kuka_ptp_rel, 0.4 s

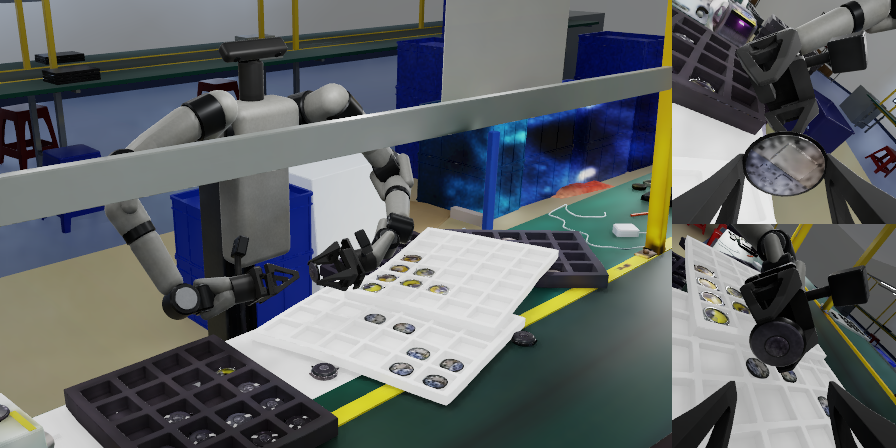R joints -32 71 -72 -90 -5 -71 6, 348 -155 156, 24 97 0, 80 -19 56, 57. L joints -17 43 -46 -113 52 25 -56, 360 -85 155, -27 -96 -4, -78 19 60, 49. Torso joints 669. Base. Camera 1524 -1109 833, -69 64 -34, 68 73 0

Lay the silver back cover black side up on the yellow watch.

R: PTP_REL {A1 2.73, A2 -0.01, A3 3.00, A4 -3.61, A5 0.65, A6 3.26, A7 -1.10}
R: GRIP(56.3)
L: PTP_REL {A1 0.92, A2 -0.70, A3 0.46, A4 0.73, A5 0.83, A6 -0.71, A7 0.00}
L: GRIP(43.1)
SET_base({forward 0.1, left 0.0, turn_left 0.07})
